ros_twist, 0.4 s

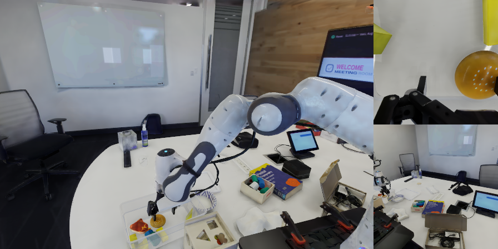R 469 492 18, 1 2 -100, -17 98 2, 88. Camera -165 592 720, 89 -28 -36, -28 -96 3

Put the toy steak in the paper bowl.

twist: {linear: {x: -0.010, y: 0.030, z: 0.088}, angular: {x: 0.01, y: -0.02, z: 0.19}}
gripper: {position: 0.064}
